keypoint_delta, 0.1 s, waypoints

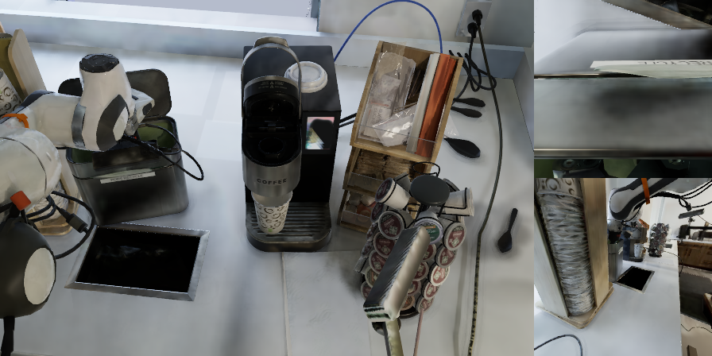R -312 932 848, -1 99 11, -98 1 -21, 49. Camera 1039, 0 75 67, 100 0 0

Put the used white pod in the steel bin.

R504510507457500493535498510
